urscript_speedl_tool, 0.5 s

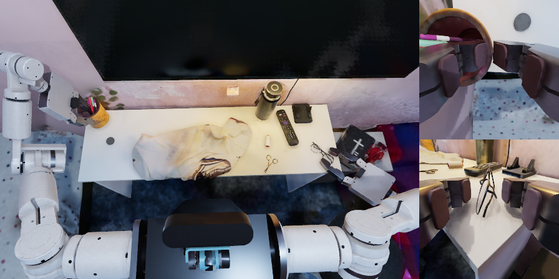R 572 1155 357, -72 20 67, 68 0 73, 60. L -562 1071 512, 14 99 5, 5 4 -100, 17. Camera 1181, 0 93 36, 100 0 0

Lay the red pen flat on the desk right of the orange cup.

speedl(in_tool([0.080, -0.011, -0.041, -0.05, 0.03, 0.01]), a=5) # right
rq_move(98) # right
speedl(in_tool([0.052, 0.001, 0.007, 0.08, -0.03, -0.65]), a=5) # left
rq_move(214) # left
